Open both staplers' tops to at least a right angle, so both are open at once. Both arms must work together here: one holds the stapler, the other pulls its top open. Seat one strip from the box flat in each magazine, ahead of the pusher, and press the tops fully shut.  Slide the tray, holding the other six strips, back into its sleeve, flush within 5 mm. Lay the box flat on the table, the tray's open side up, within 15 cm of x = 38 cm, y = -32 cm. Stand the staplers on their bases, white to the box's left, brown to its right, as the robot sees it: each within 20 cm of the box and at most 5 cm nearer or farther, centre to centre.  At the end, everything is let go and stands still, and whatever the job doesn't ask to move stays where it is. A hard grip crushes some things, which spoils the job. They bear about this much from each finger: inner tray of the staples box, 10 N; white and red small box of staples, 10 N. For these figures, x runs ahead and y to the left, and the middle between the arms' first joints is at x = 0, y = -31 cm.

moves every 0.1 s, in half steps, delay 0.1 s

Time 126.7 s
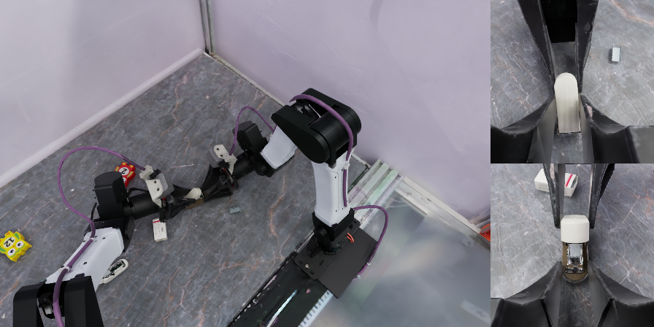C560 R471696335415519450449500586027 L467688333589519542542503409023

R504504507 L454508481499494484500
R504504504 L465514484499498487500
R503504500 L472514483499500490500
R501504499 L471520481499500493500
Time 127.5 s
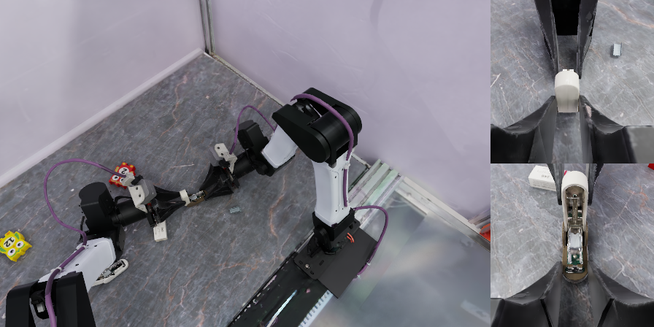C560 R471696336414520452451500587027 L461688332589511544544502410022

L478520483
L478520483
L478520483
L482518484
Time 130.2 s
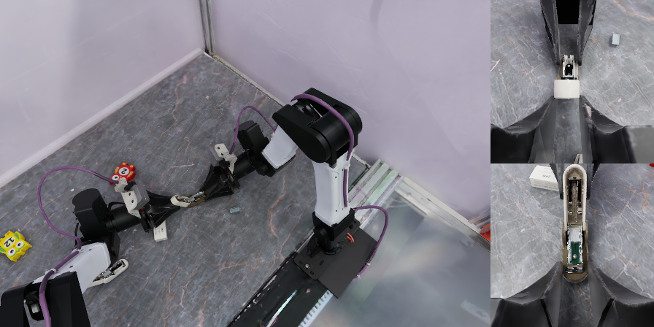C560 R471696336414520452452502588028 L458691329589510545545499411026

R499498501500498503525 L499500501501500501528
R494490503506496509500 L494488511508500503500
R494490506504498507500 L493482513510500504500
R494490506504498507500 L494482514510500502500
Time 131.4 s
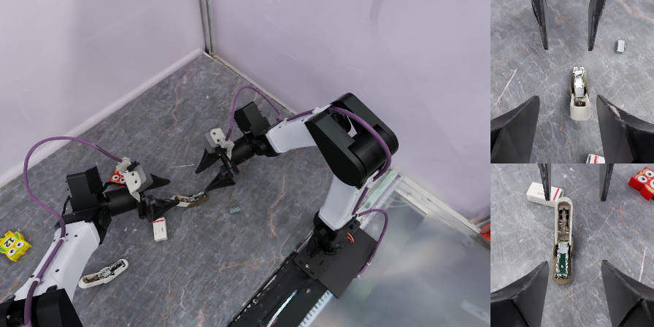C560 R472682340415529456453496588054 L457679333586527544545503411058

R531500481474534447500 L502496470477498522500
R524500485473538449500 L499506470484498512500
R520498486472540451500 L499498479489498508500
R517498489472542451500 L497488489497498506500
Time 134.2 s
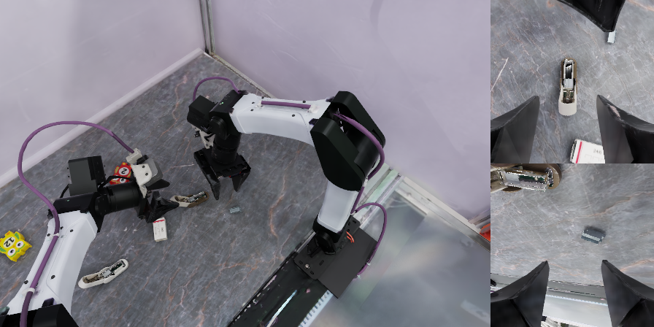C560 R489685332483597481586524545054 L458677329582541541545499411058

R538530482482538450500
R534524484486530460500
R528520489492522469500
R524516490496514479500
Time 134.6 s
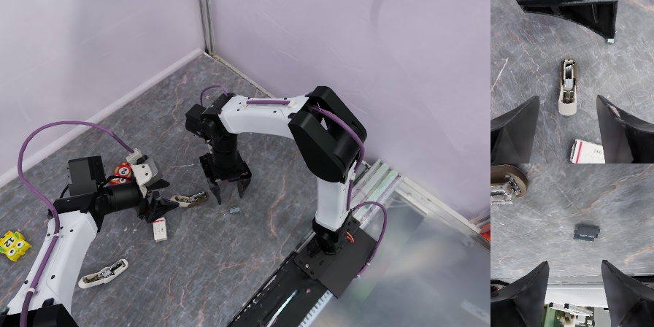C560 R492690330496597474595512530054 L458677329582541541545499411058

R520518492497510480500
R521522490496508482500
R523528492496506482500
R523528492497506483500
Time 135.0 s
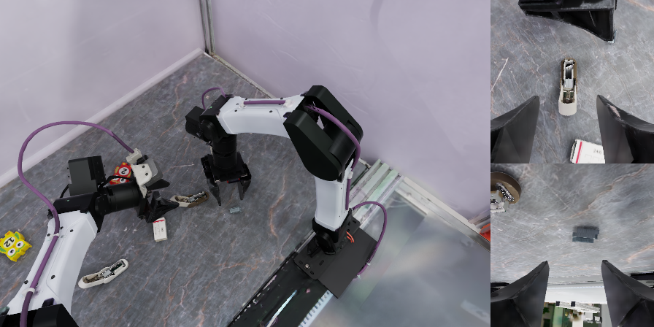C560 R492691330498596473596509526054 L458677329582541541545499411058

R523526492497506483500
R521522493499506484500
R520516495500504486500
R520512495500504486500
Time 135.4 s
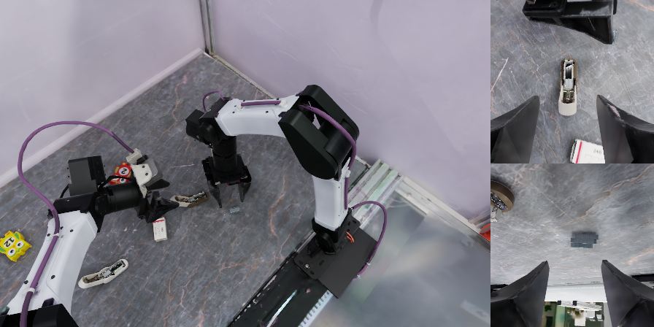C560 R492693329499596472597508524054 L458677329582541541545499411058

R520512495500502486500
R520510495499502487500
R520510495499502487500
R518510493499502487500
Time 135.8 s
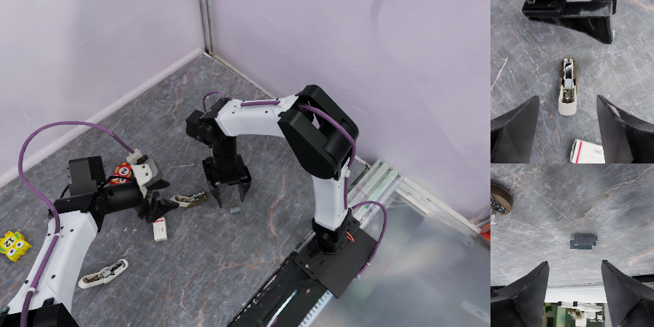C560 R493694330500596473597507524054 L458677329582541541545498411058

R516506493499502490500
R513502493499502493500
R509498494
R507496496
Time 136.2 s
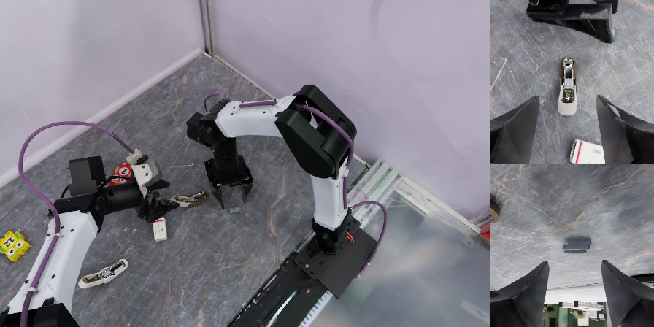C560 R494695330503596473597503523054 L458677329582541541545498411058

R503496497
hold
hold
hold
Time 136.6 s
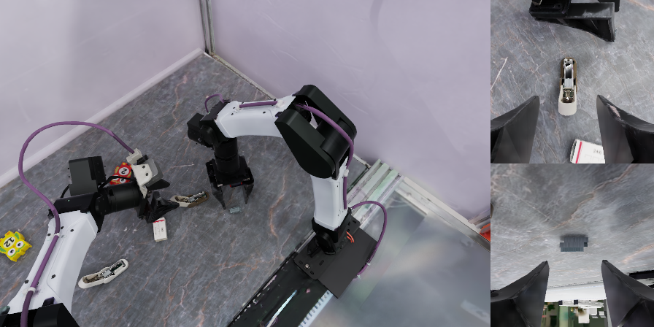C560 R495695329505596472597502522054 L458677329582541541545498411058

hold
R499508499501498501500
R497518497501496501500
R497522497
R494524503
R490526504501496504500
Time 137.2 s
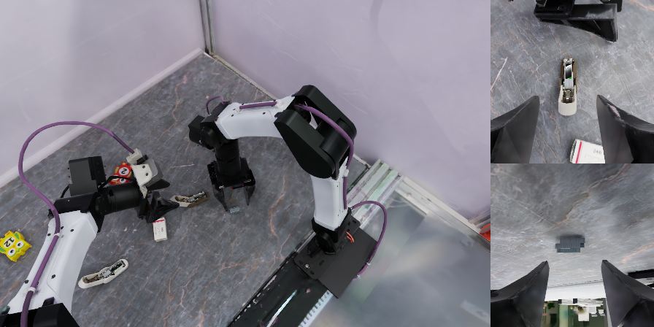C560 R496696328506596471597501523054 L458677329582541541545498411058

R489526505501496504500
R489528505501496504500
R489528505503496506500
R489526505503496506500
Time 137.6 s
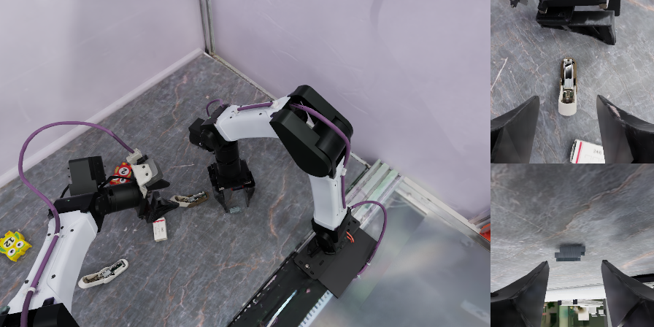C560 R496699328507595471597500523054 L458677329582541541545498411058

R489520505503496506500
R489514505503496506500
R490510507504496504500
R491510506503496503500
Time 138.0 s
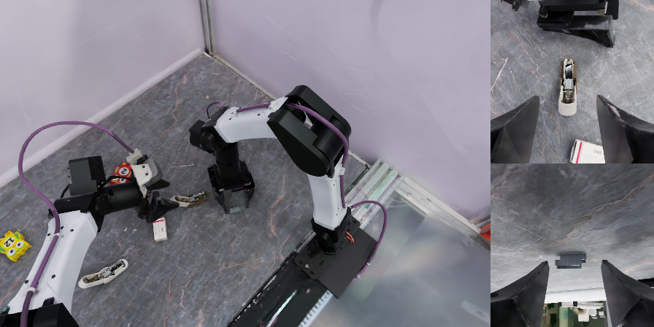C560 R496700328506596471597501523054 L458677329582541541545498411058

R493508504
R494506503
R497502503
hold
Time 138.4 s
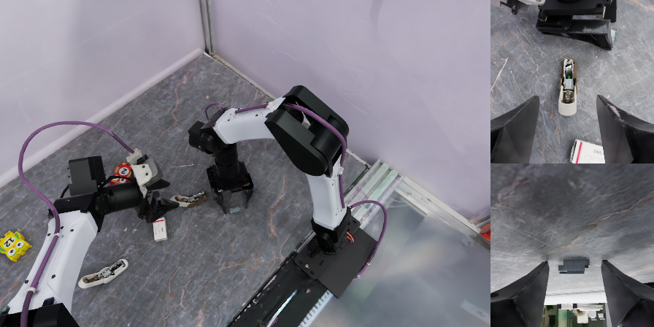C560 R495702328506596472597501523054 L458677329582541541545498411058

hold
hold
hold
R500498500500500500463
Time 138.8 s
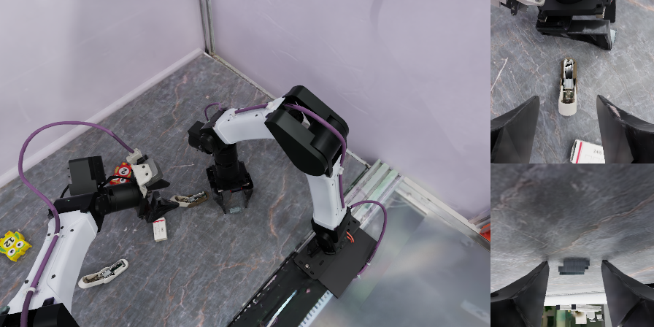C560 R495702329506596472597501524054 L458677329582541541545498411058

R500498500500500500463
R500498500501500501473
R500498500501500501494
R500498500500500500495
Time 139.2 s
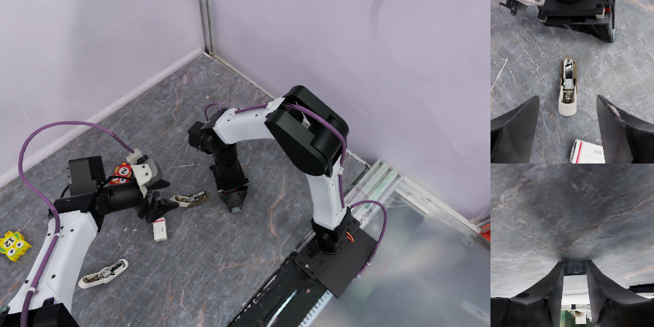C560 R495702329506596472597501524024 L458677329582541541545498411058

R500498500500500500495
R500482500504502501504
R500464500508502503500
R500460500524502507500
R499456499537502512500
R503466497546504513500
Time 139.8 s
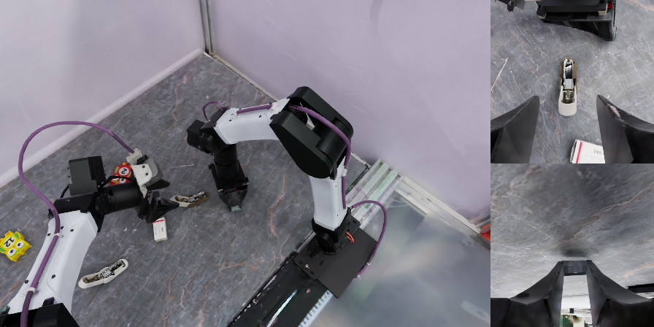C560 R495699329504597478596502526024 L458677329582541541545498411058

R500478503549506514500
R496488510552510514500
R491492517555512516500
R487492518556512518500
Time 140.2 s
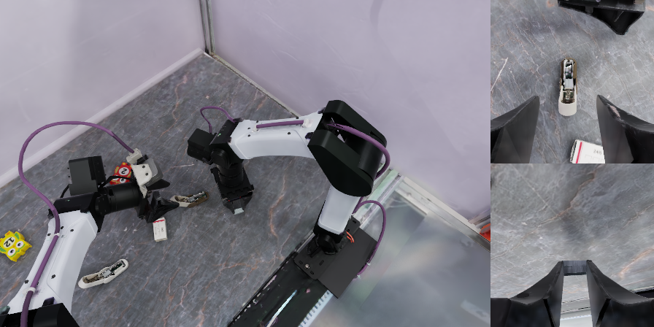C560 R497695326499600499595501530024 L458677329582541541545498411058

R487490521556514521500
R485488522558514522500
R485488522559514524500
R485488522559514524500
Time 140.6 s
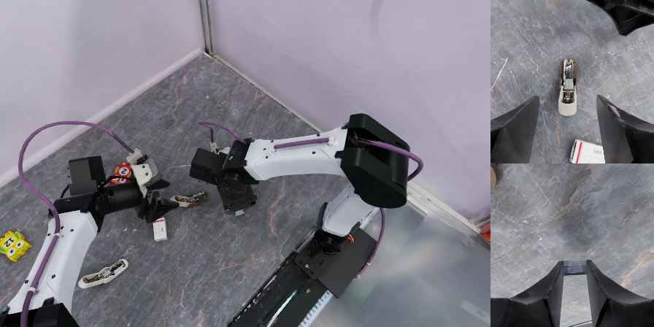C560 R497695326493597523595499531024 L458677329582541541545498411058

R484486524560514525500
R485484525560516525500
R487482527560516528500
R487482527562516529500
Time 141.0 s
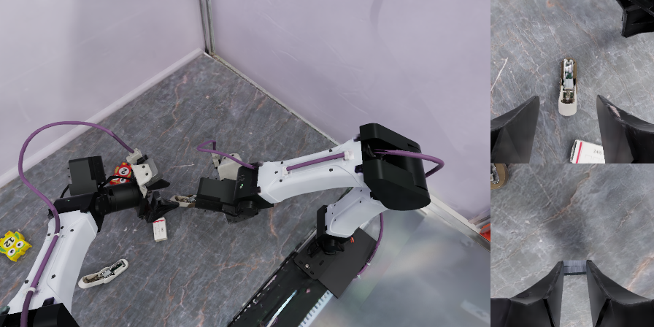C560 R497695325486587547594497533024 L458677329582541541545498411058

R487480527560516531500
R485480525560516531500
R485478525562516532500
R490482524562514529500
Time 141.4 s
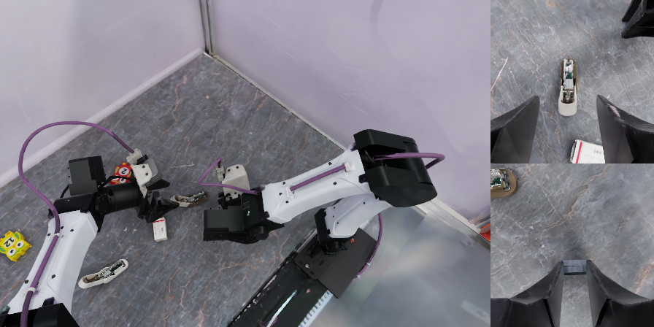C560 R497694325479572567595497533024 L458677329582541541545498411058

R494486523562514529500
R494486523563512531500
R495484521563512531500
R498490521552510528500
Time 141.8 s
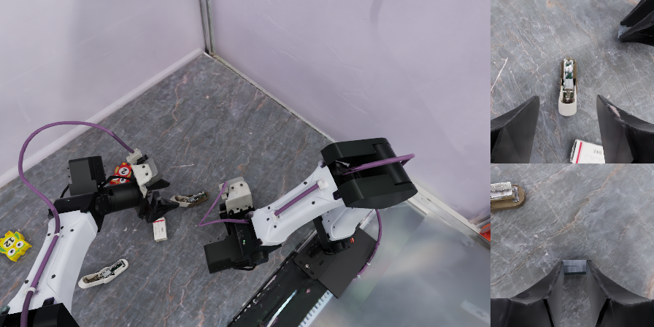C560 R496695326475550583595496531024 L458677329582541541545498411058

R498488521539508523500
R491484517526506524500
R490490513517504520500
R490494510514502514500
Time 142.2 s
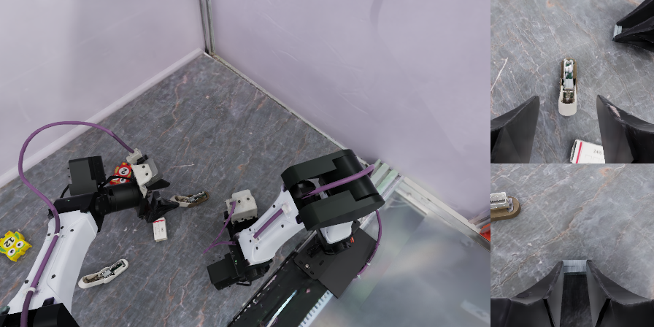C560 R497697327475534591596498527024 L458677329582541541545498411058

R493500507510500510500
R493502504507500507500
R493502504504500507500
R494502503504500507500
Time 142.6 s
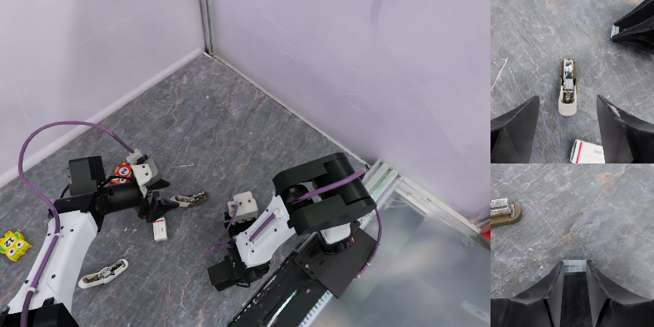C560 R496697328475530592596499527024 L458677329582541541545498411058

R496502501503500506500
hold
hold
hold
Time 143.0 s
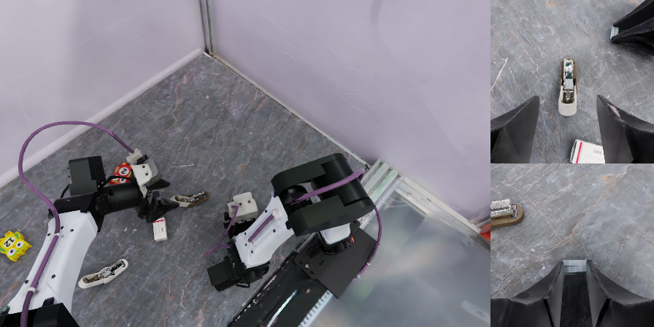C560 R495697328474529592596500527024 L458677329582541541545498411058

hold
hold
hold
hold
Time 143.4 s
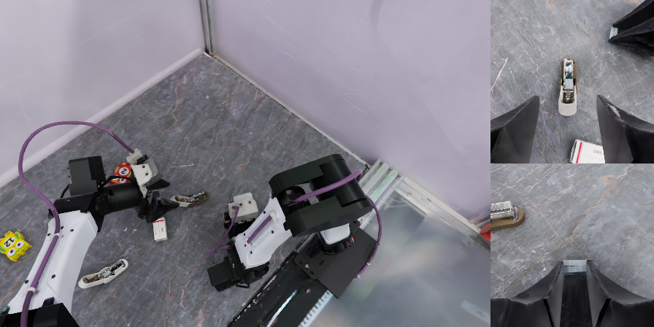C560 R495697329474528592596501527024 L458677329582541541545498411058

hold
R501500501499500501526
R501500501500500500526
R501500501500500500521
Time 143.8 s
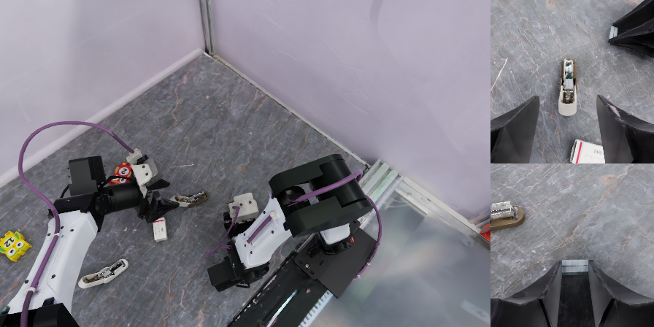C560 R495697329473528592596502527038 L458677329582541541545498411058

hold
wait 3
R500480500 L482498481
R500464500 L464496463
R501448501487500496500 L450498445
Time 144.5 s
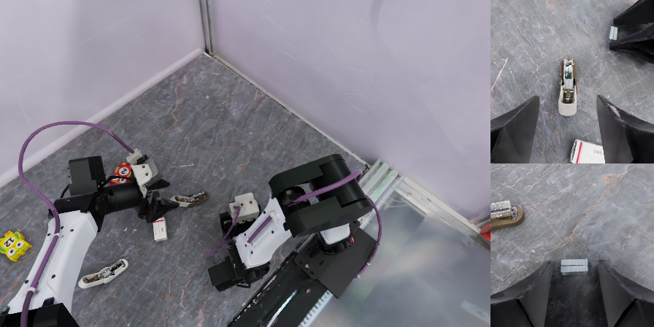C560 R496697329473528592596502527049 L458677329582541540545499411058

R497436503473500492500 L437500433
R497444503459500487500 L453490445
R501460504452498479500 L477482461
R500480500448494472500 L498480475
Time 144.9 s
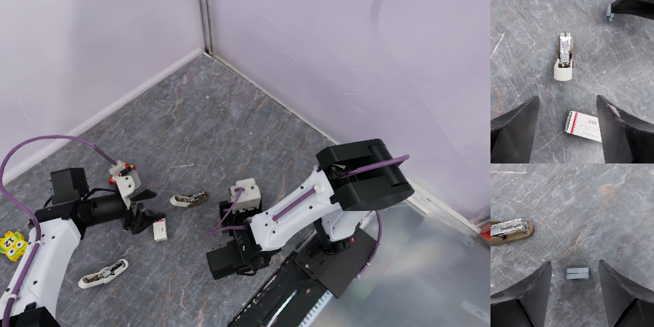C560 R495688329474539588597508525049 L449679323581541541546497411058

R500488494445490472500 L505484479
R497490491444488474500 L503486480
R497488491444486476500 L503486480
R497490489442486478500 L502486484
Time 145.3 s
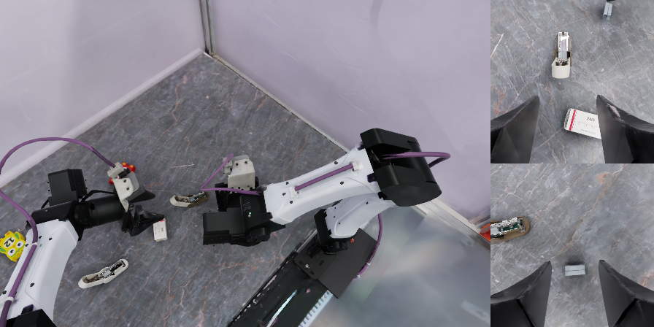C560 R495685331480561576597505522049 L449679322582541540545498411058

R499492487441486479500 L500488492
R496492484441486482505 L497496497
R496492484439486483505 L496504499
R496496482438486485500 L497506500
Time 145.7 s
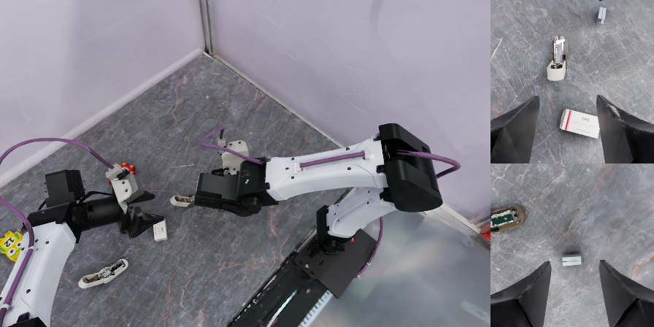C560 R496684332486580558598502521051 L450676321582541540544499410058

R497502480437486483500 L497506500
R497504480438486485500 L497506500
R496504479438488488500 L497506500
R496504479438488488500 L499504501
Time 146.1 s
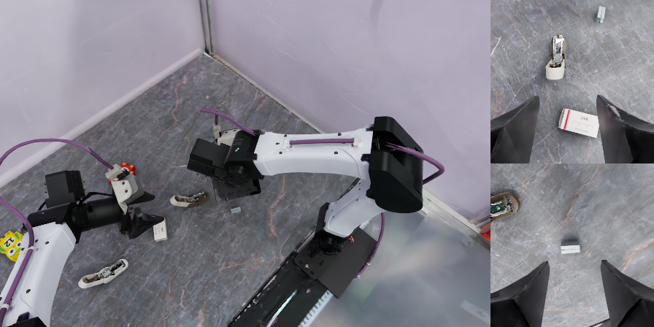C560 R496684332492594533598500521053 L450677320582541540545499410058

R496504479438488491500
R496506479438490491500
R496508479438490491500
R495514480438492491500
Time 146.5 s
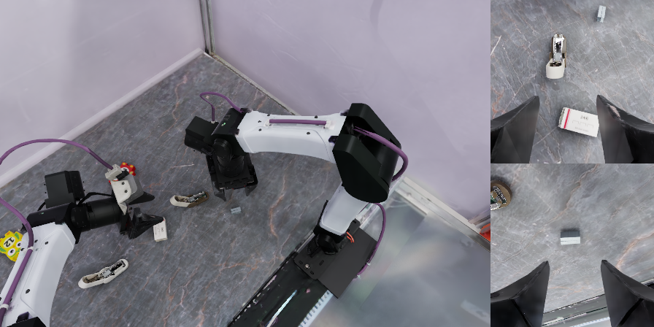C560 R496686332499600507598499522053 L450677320582541540545498411058

R495520480439492492500
R497512480453494498500
R497510480467494501500
R495504483479494504500
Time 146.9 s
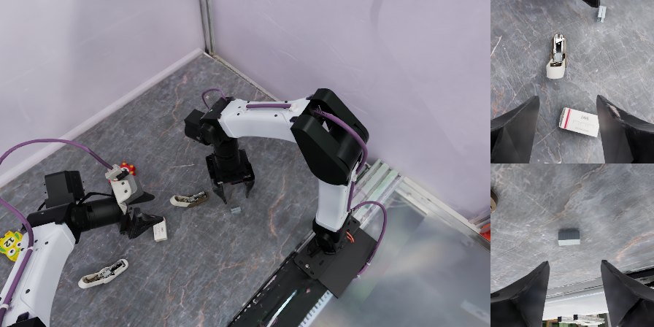C560 R496691331506598483597498523053 L450677320582541540545499411058

R492508486484496504500
R493512490486498503500
R493514493487498504500
R493516496487500504500
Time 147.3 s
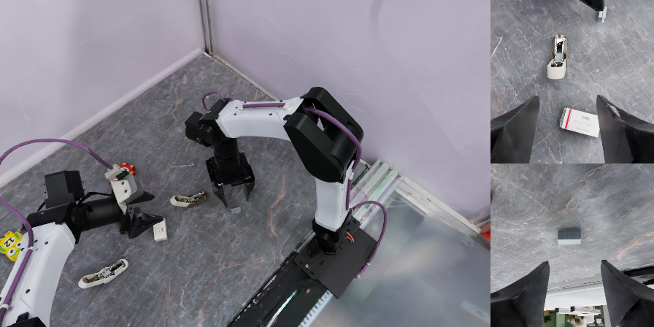C560 R496692330507597478597498524053 L449677320582541541545499411058

R492518497489500505500
R493514496490500504500
R493510496491500506500
R494506494491500506500
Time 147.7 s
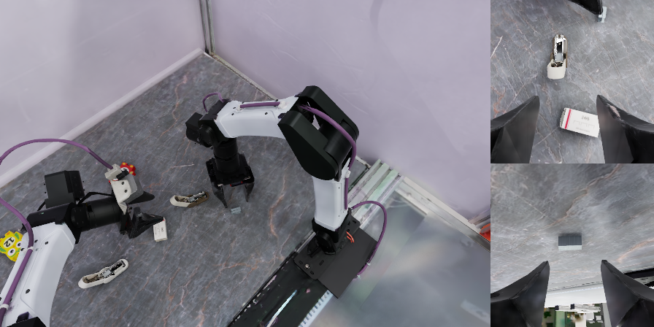C560 R496694330507597476597499524053 L449677320582541541545499411058

R494504494493500504500
R496504493493500504500
R496504493493500504500
R496504493493500504500
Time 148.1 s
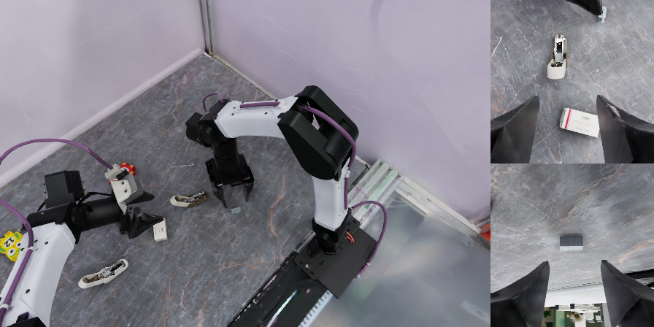C560 R496694330506597476597500525053 L449677320582541541545499411058

R497502497
hold
hold
hold
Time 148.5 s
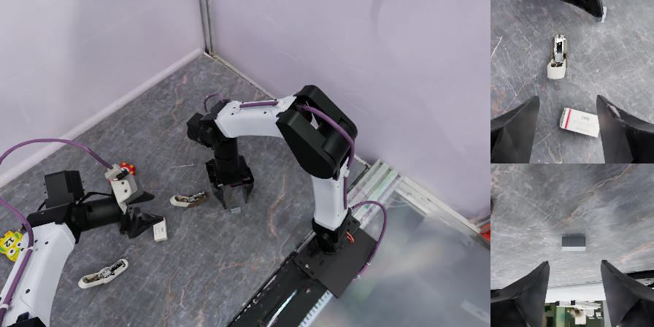C560 R495695329505596473597502524053 L449677320582541541545499411058

hold
R500510500501504499500
R499520501501508499500
R500524500501508499500
R497524500501508499500
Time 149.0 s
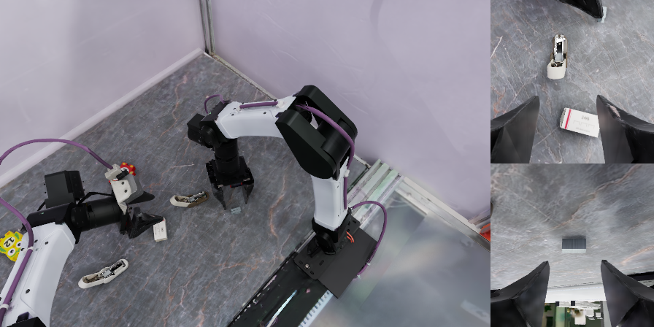C560 R496696329505596473597502524053 L449677320582541541545499411058

R494522503500508500500
R494518503500508500500
R496520501500508500500
R496518501501506499500
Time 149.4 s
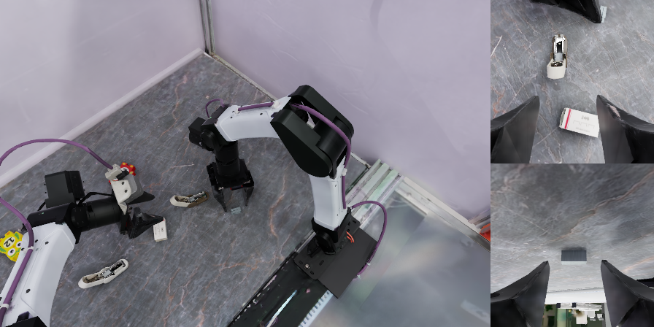C560 R495699329504596472597502524053 L449677320582541540545499411058

R496516501501506499500
R496512501501506499500
R499506501501506499500
R500504500501506499500
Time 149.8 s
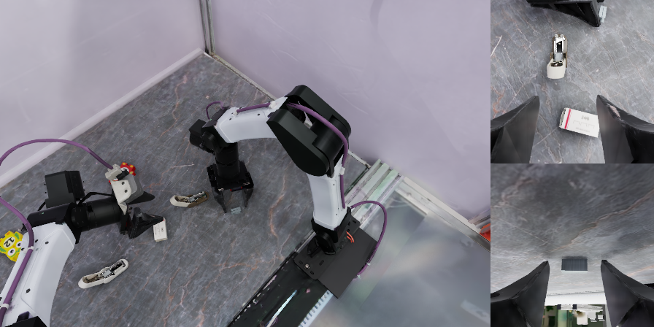C560 R495701329504596472597503523053 L449677320582541540545499411058

R499502501501506499500
R500502500501506499500
R500500500501506499500
hold
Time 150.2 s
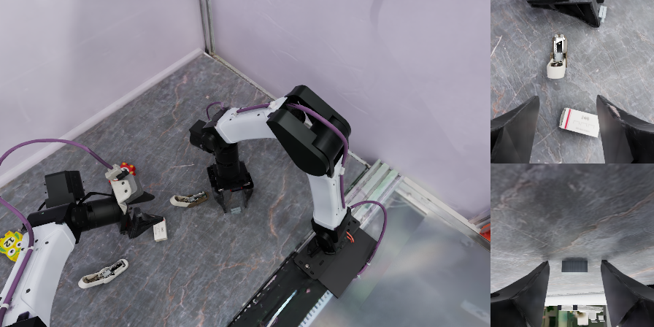C560 R495702329504596472597503523053 L449677320582541540545499411058

hold
hold
hold
R497498503500496500500
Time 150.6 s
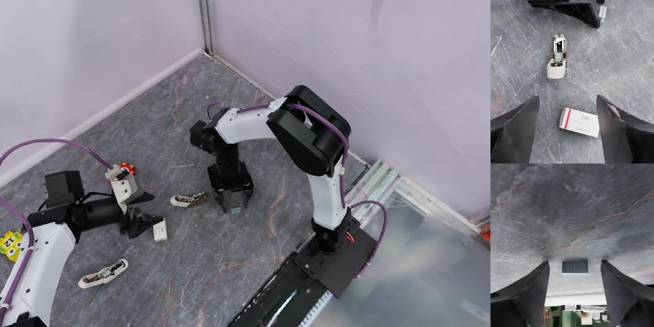C560 R495702329504596472598502521053 L449677320582541540545499411058

R499498504500494500500
R497498503500494500500
R497498503500494500500
R499498504500494500500
R499498504500494500500
R496498504500494500500
R497498503
R500496503
R503496500
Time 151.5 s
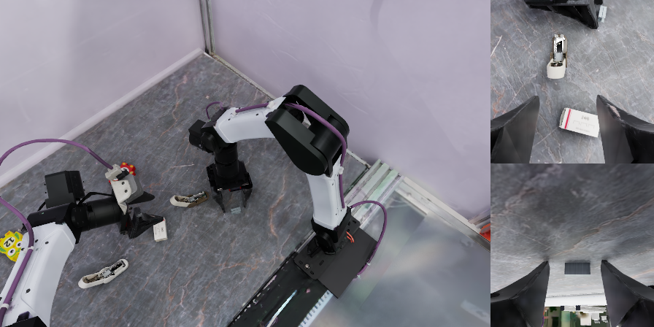C560 R494702329504596472598503522053 L449677320582541540545499411058

R503498497
hold
hold
hold
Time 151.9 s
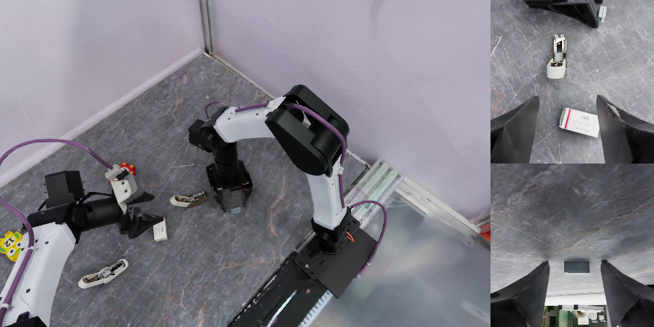C560 R495701329504596472597503523053 L449677320582541540545499411058

hold
hold
R503500500500502500500
R503500500500504500500
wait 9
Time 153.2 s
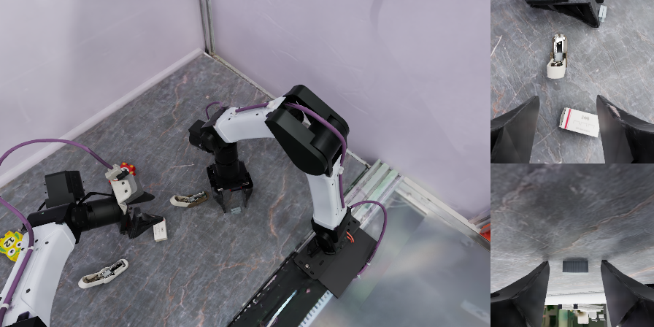C560 R495702329505596472597502523053 L449677320582541541545499411058

hold
R499498501
hold
R499498501
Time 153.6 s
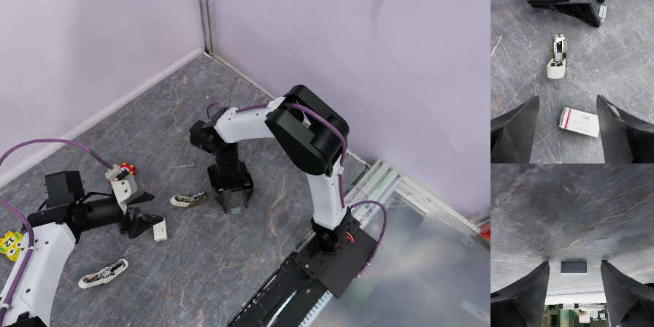C560 R496702329505596471598501522053 L449677320582541541545499411058

R497496503
R496496504
R497496503
R497498503
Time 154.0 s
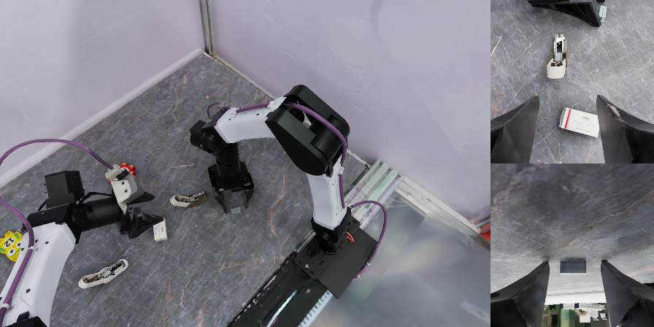C560 R496702329505596471598501522053 L449677320582541540545499411058

hold
hold
hold
R499500501500500500464
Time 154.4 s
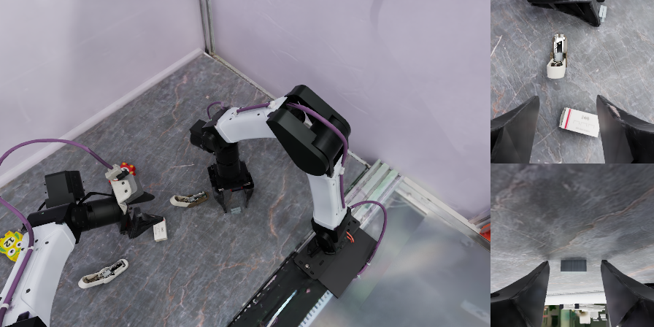C560 R496701329504596472598502522053 L449677320582541540545499411058

R499500501500500500464
R499500501500500500474
R499500501500500500495
R499500501500500500495
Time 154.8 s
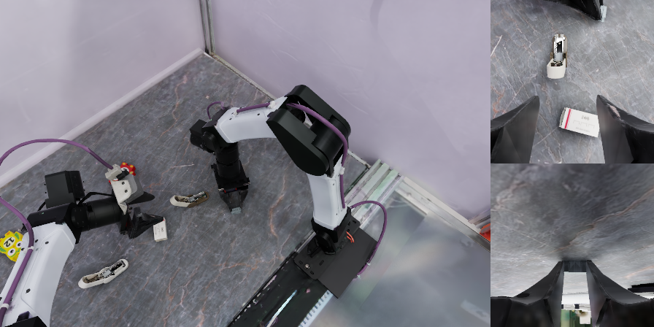C560 R495701329504596472598502522023 L449677320582541540545499411058

R499500501500500500495
R497478503500500500505
R497458506
R490438507511498503500
R489424505521496507500
R487432501534494509500
R483444500541494511500
